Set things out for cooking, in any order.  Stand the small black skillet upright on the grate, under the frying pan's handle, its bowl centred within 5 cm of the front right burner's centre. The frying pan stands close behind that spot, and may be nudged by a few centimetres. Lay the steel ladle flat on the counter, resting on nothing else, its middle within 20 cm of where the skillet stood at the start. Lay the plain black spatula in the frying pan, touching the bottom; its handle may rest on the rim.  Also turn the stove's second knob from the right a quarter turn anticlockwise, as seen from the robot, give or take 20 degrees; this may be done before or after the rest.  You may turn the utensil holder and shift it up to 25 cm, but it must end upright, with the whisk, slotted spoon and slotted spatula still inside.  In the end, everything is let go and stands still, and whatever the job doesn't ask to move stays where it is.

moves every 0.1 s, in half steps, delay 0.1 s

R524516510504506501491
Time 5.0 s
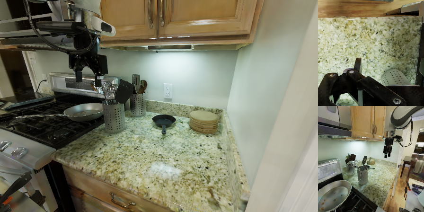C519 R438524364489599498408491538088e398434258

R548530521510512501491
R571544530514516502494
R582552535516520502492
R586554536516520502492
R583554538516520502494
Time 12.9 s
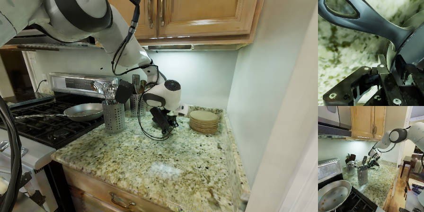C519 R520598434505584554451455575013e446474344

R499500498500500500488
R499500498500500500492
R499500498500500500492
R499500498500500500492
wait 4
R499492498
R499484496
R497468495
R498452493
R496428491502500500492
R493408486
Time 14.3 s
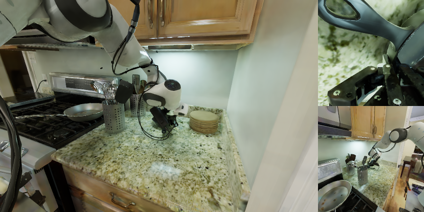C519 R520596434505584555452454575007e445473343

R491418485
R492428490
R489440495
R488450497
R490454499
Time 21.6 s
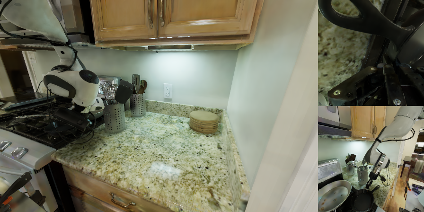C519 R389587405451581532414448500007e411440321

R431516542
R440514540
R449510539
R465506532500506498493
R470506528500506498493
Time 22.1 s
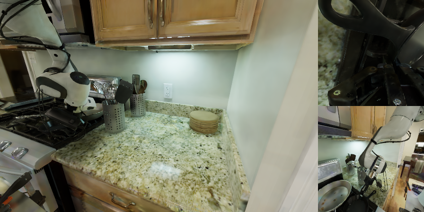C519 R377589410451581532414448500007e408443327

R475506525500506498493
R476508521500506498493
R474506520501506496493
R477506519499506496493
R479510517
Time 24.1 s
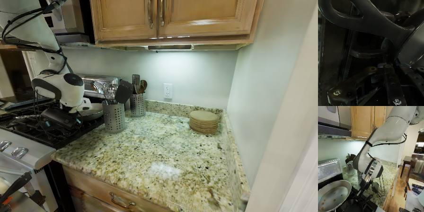C519 R371591414453582533414449502007e406446331

R503504497500498500517
R503504497500498500517
R503504497500498500516
R503506495500498500508
R504506493
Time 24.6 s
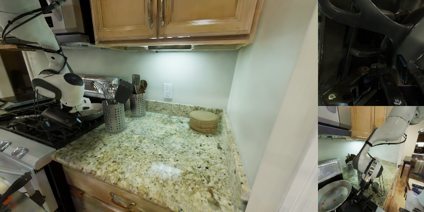C519 R371591415453582534414449502024e406446331

R504506493
R503506495
R503504495
R503502495
R503502497
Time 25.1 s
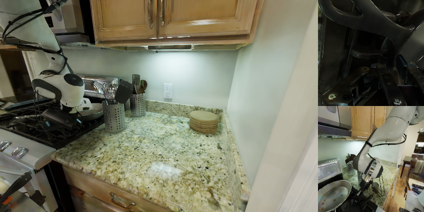C519 R371592414453582533414450501024e406446331

R503502497
R503502497
R503502497
R503502497
R503502497
R503502497
R501502496
R501502496
R501502496
R516476486
R532448473
R530430446489504495500
R518412422482508491500
R494416403473512485505
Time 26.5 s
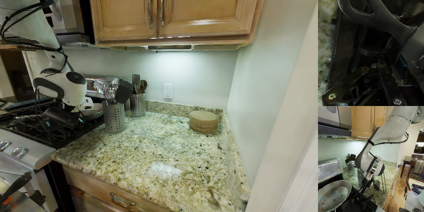C519 R376588410455584530413451504024e406443326

R474426392470514482505
R467442409475512483500
R465452411474514481500
R467458411472516479500
R473464427478516482500
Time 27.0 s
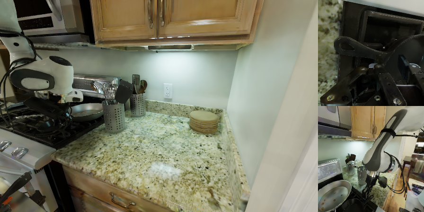C519 R372581394465592516409462518029e402435311

R459464426478516482505
R449466425478516482505
R445468430478514480500
R430474443485512480500
R417478454489512479500
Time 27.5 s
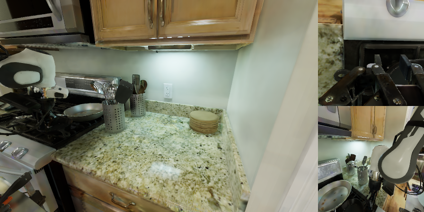C519 R366579383475597505408475529034e400433303

R410484463491512479500
R403490475497510481500
R399494493501508482500
R395500506502506484500
R389506515503506486500
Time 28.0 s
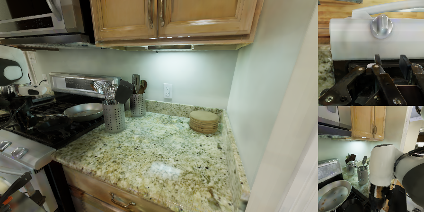C519 R350578376489599502406489533034e396433302

R386510518503504486500
R388512519503504488500
R411508517502504492500
R423506518502504492500
R435504519502504492500
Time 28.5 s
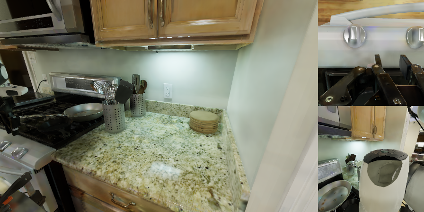C519 R335581377496600504406495533034e393436310

R440502518504504491500
R442500516504504493500
R447498513504504493500
R453496513503504495500
R457496514503504495500
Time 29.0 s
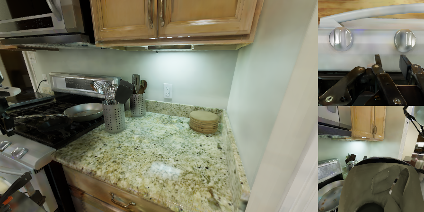C519 R329582378499600504406498534034e391438315

R462496513503502495500
R462496513505502495500
R462494511505502495500
R466494510505502495500
R473492510503502495500
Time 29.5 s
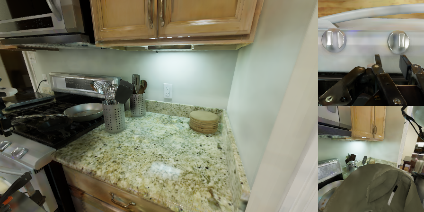C519 R325583378501600505406499534034e389440317

R477490511503502497500
R479490511
R481490510
R482490508
R482492506
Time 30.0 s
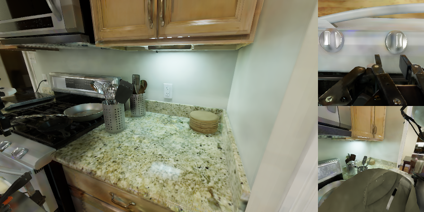C519 R324583379502600505406500534034e388440318

R487494503
R493498502
hold
hold
hold
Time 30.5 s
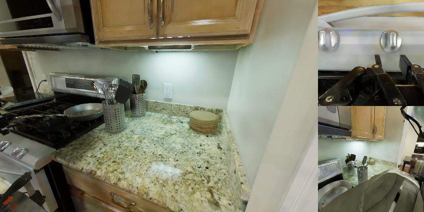C519 R322582380502600506406500535034e387441318

hold
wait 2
R488518491
R479534484
R470544480
R469542484
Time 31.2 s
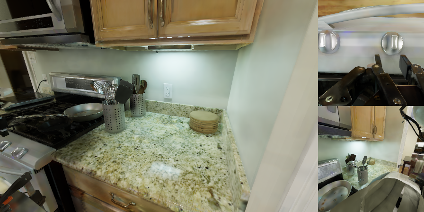C519 R321585378504600506406502535034e386442319

R473540491
R480536499
R485532502503502505500
R486528505503502505500
R487524503503502505500
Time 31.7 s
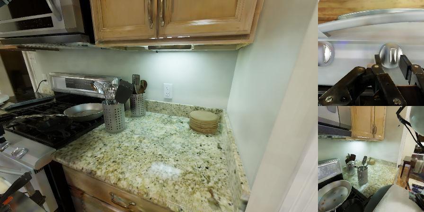C519 R319591376505600505406503535034e383445323

R487522503502500507500
R487520503502500507500
R489520503502500507500
R489514503
R489508503
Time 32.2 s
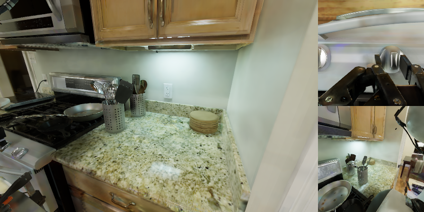C519 R319595376505600506406502535034e382446325

R487504503
R489502501
R489502501
R489502501
R494502500
